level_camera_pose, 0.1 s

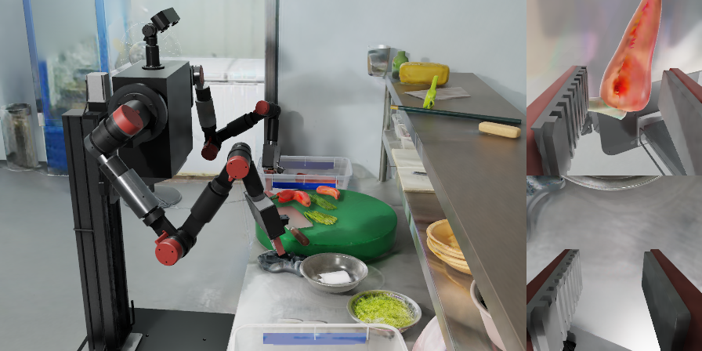R 39 731 1448, 32 94 11, 32 0 -95, 29. L 23 831 2150, -6 93 -36, -18 -37 -91, 32. Camera 875, 0 34 94, 100 0 0
R510683612532594511532500405029 L506708788494593464482463409032

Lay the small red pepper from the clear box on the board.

R510683612532594511532500405028 L505710787493593464482463409032
